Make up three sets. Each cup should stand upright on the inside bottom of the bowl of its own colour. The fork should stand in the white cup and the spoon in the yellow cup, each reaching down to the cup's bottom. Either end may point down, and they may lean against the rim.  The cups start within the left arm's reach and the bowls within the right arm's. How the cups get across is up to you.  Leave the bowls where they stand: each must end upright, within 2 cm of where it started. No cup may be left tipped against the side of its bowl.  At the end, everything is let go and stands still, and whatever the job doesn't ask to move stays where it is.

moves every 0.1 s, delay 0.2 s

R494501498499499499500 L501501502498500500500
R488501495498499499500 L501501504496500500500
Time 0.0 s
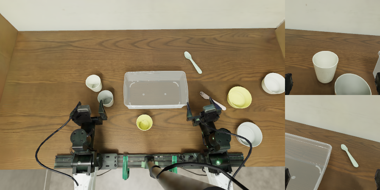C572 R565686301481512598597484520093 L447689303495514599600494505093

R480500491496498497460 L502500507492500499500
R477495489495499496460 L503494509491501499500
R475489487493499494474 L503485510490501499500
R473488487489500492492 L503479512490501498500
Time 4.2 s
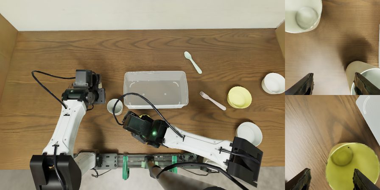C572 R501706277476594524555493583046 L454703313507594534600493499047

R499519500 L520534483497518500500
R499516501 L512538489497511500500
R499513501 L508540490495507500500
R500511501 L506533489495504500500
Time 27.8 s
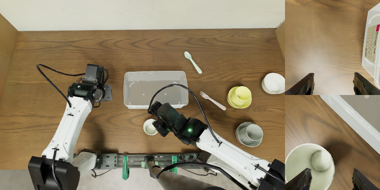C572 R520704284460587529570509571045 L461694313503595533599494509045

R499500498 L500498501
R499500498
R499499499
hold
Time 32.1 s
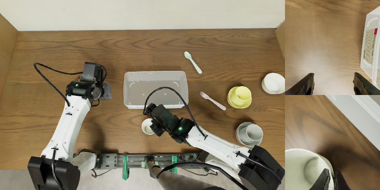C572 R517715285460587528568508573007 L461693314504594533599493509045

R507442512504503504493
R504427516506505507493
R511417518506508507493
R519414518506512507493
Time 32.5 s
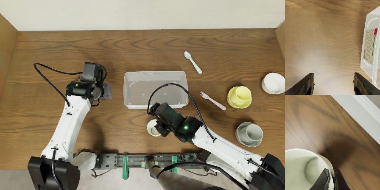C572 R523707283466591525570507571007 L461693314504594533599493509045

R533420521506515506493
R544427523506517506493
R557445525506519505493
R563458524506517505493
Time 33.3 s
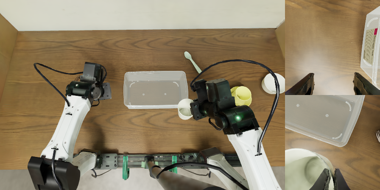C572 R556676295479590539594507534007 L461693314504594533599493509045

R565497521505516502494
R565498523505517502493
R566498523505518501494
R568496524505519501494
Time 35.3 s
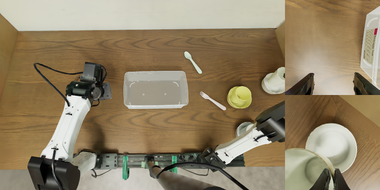C572 R681697329533589533560507420007 L461693314504594533599493509045

R516525501502506498494
R508527497501504500494
R504526495500503502494
R502523495499502502494
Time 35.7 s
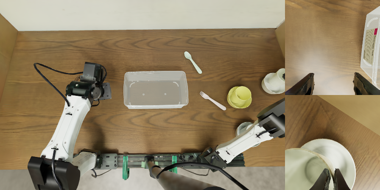C572 R688706331538587532555507417007 L461693314504594533599493509045

R504513496
R504507497
R504503497
R504503497
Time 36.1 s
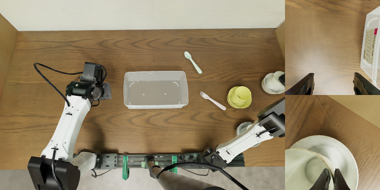C572 R688713331537588531554507416007 L461693314504594533599493509045

R504503497
R504503497
R504503497
R503503498
R502502499
hold
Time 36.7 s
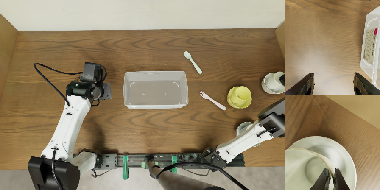C572 R689713330537588531553507415007 L461693314504594533599493509045

R500498501
R500498501
R501497501
R500498501
R500498501
R500498501
R500498501
R500498501
R500498501
R500498501
R500498501
R500498501
R500498501
R500498501
R501498500
R500498500500500500540
R500499501500500500540
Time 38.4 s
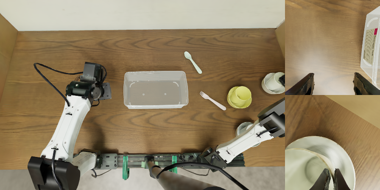C572 R689714330537588530552507415007 L461693314504594533599493509045

R501499501501500500525
hold
R500492500
R499485499
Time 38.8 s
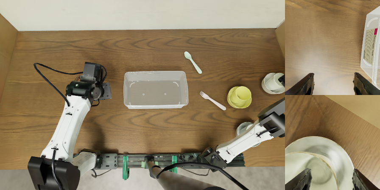C572 R689714330537588530552507415045 L461693314504594533599493509045

R498472498
R498459498
R485450504502496497500
R472445509503492495500
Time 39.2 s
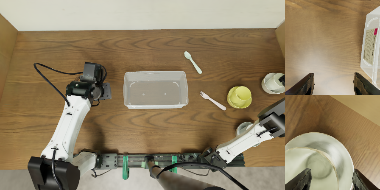C572 R688713329535589529552507415045 L461693314504594533599493509045

R450455516503484495500
R428472524501476496500
R418494529499469498500
R418507527497466499500
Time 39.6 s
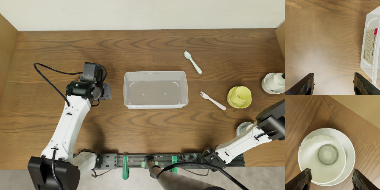C572 R680699330536588532558507419045 L461693314504594533599493509045

R423510523497464499505
R425508521498462498505
R427504521499460497500
R426503521499459497500
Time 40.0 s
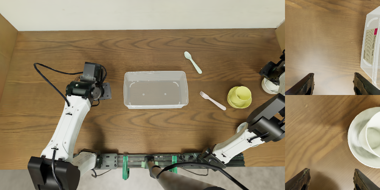C572 R658702338525589538578505438047 L461693314504594533599493509045

R426504521499458497500
R426505520500458497500
R425506519500459498500
R424507518499459498500
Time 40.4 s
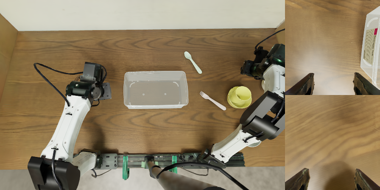C572 R634706347508590543597503477050 L461693314504594533599493509045

R423510517499461499500
R424514518499463499500
R431519517499468499500
R436523516498473500500
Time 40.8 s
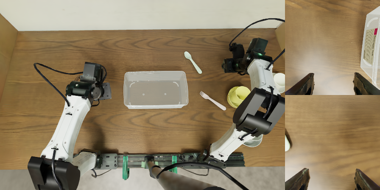C572 R611708354493590542599501516050 L461693314504594533599493509045

R446525514498479500500
R454525513499483500500
R468527509500487500500
R478528505500491500500
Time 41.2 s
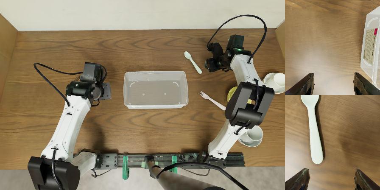C572 R592714359483592536592501540050 L461693314504594533599493509045

R487524501500494501500
R490523496498495501500
R490521492497495501500
R489518490497496502500
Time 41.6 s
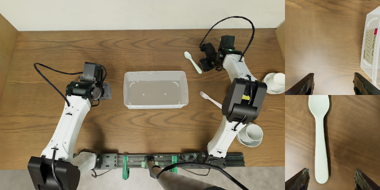C572 R588719364482591538589499546050 L461693314504594533599493509045

R489515490497496502500
R490514491497496502500
R490512492497496501500
R490513492497496501500
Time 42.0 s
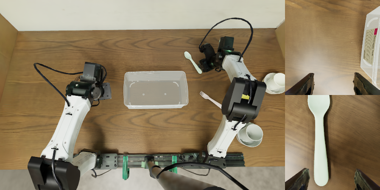C572 R588721363482591538589499546050 L461693314504594533599493509045

R491511493497497501500
R494508495
R497503498
hold
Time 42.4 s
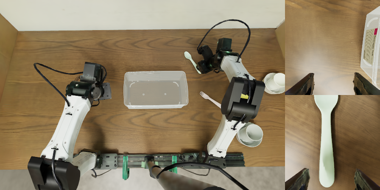C572 R586724362480591535587500549050 L461693314504594533599493509045

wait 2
R499504498
R499507496
R499513495
R499516495500499500500
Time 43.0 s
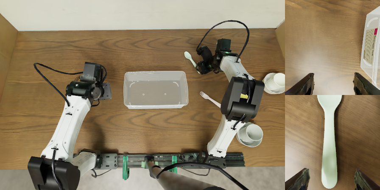C572 R585725361479592535587501549050 L461693314504594533599493509045

R500517496
R500518497
R500514498
R501509499
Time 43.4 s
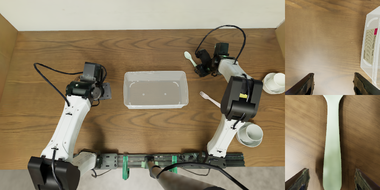C572 R585730360479591535587501550050 L461693314504594533599493509045

R501505499
R501505498
R501505498
R501505498
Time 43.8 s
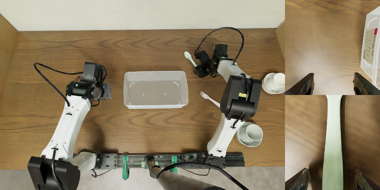C572 R585732360479591535586501550050 L461693314504594533599493509045

R501505498
R501505498
R501505497499501500460
R501506497499501500460
R501506496498501500470
R501506495498501500481
R501505495498501500481
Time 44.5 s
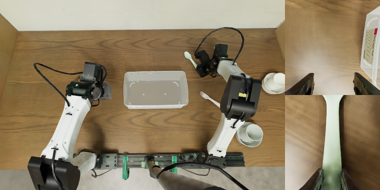C572 R585732361479591537586500550019 L461693314504594533599493509045

R501506495497501500481
R501505495
R501505495
R501505495
R501506495
R502497496499500500490
R503488497500500500490
R506476495
R509464493500500499490
R515448492499497495490
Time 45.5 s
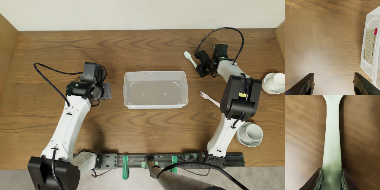C572 R585732360478591536586500551019 L461693314504594533599493509045

R523432496500495490490
R535419499501492483490
R542410500502489478490
R547412497501485474490
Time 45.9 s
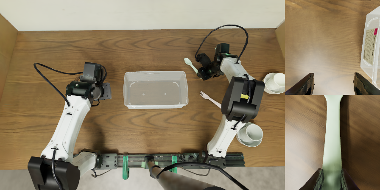C572 R584729351477595520584509553019 L461693314504594533599493509045

R550419492499483472490
R552428487496482470490
R553433484494481469490
R554439481492481468490
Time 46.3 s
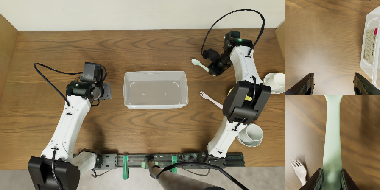C572 R595708344495600503575502566019 L461693314504594533599493509045

R555445478490481468490
R556448475489481468490
R556448473488482468490
R555444471488483469490
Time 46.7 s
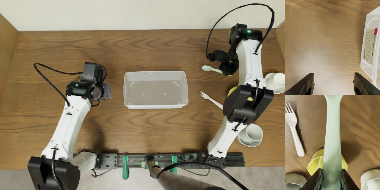C572 R607695336522597489559496581019 L461693314504594533599493509045

R554439470490484470490
R551438468492485473490
R548440466492487475490
R544447468494489479490
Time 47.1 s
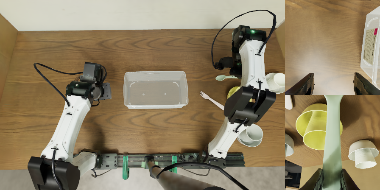C572 R620687327548585479542499591019 L461693314504594533599493509045

R541453470495491482490
R535461472496493485490
R529467474497494487490
R521474480498496490490
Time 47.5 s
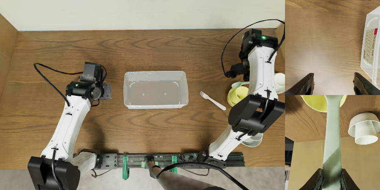C572 R632679319563575478531502595019 L461693314504594533599493509045

R515478483500497491490
R511478488502499493490
R508475489503500494490
R507473492504501494490
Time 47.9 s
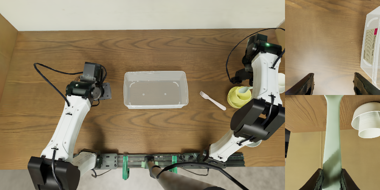C572 R637679316567570477527505596019 L461693314504594533599493509045

R507473492505501494490
R507473492505501494490
R506473492505501494490
R505476493505501495490
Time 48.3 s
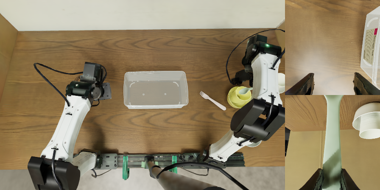C572 R637680315568570477526507596019 L461693314504594533599493509045

R504485496503501496490
R502494499
hold
hold
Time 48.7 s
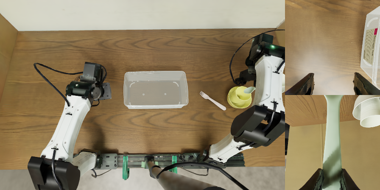C572 R639673313571567479527501596019 L461693314504594533599493509045

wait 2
R500506502
R500511502
R499522501
R497532499
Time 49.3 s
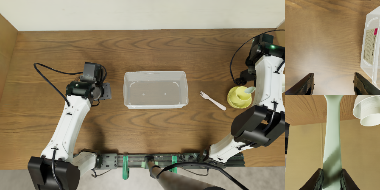C572 R639673313572567480527500596019 L461693314504594533599493509045

R496540497
R496543498
R495542497
R495540497
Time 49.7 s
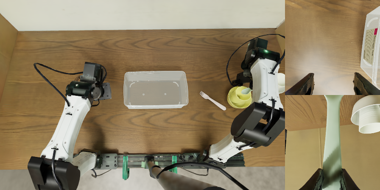C572 R640683314572566480527499596019 L461693314504594533599493509045

R495536497
R495534498497500502490
R495529499497500502490
R495526499496500502490
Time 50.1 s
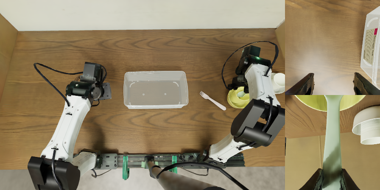C572 R639692313572566481528498596019 L461693314504594533599493509045

R495520498497500502490
R495517499497500501490
R495515499497499501490
R495514499497499501490
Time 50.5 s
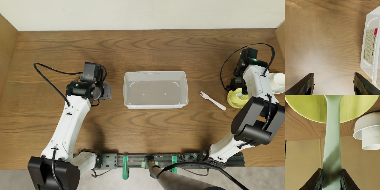C572 R639696313572567480528499596019 L461693314504594533599493509045

R495514499497499502490
R495513499497499502490
R495511500
R496507500
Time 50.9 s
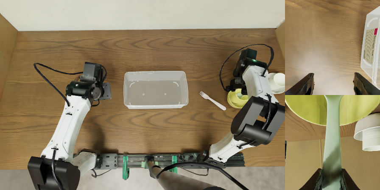C572 R639697313572567480528499596019 L461693314504594533599493509045

R498504501
hold
hold
hold
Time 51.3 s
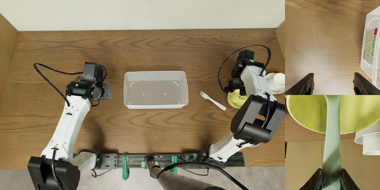C572 R638699313572567479527501596019 L461693314504594533599493509045

hold
R499501500500500500524
R499501500500500500524
R500501500500500500519
hold
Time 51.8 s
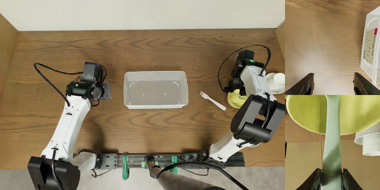C572 R638699313571567479527501596032 L461693314504594533599493509045

R494498501
R488495502
R478491506
R472486510502502500500
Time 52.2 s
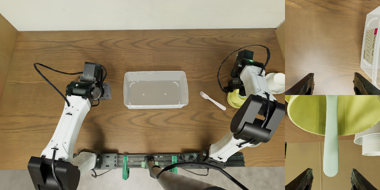C572 R638699313572567479527501596042 L461693314504594533599493509046

R464485516508505505500
R458486519513508511500
R453497517518512519500
R450507516520515525500
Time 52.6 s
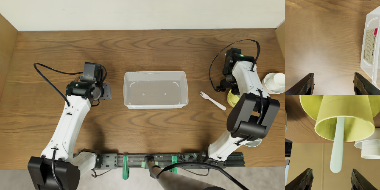C572 R626697314569569477526507596042 L461693314504594533599493509046

R449517511520517531500
R449520510520517534500
R451522508519516534517
R453522504518516534517
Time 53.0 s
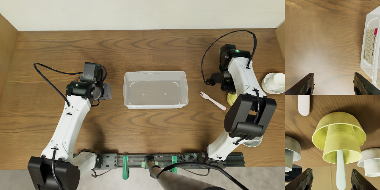C572 R612701318547586481538499592042 L461693314504594533599493509046

R457520502516514532508
R462519502515513529500
R468519501513512525500
R473519501511510522500
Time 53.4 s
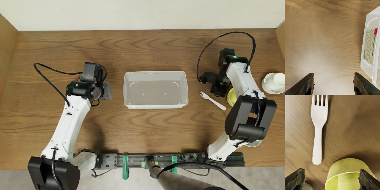C572 R599713320518598491551498586059 L461693314504594533599493509046

R481516501509508516500
R489513502507506512500
R494508502505504508500
R498505502503503505500
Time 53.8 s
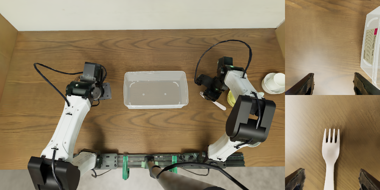C572 R592722319500600499557501582059 L461693314504594533599493509046

R499502501502502504500
R500500501502502503500
R501499500501502503500
R501498500501502502500
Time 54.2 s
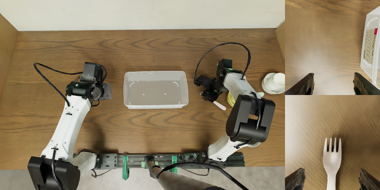C572 R590725320496600502559501581059 L461693314504594533599493509046

R502498501501502502500
R502498501501502502500
R501498501
R500498501
R500498501
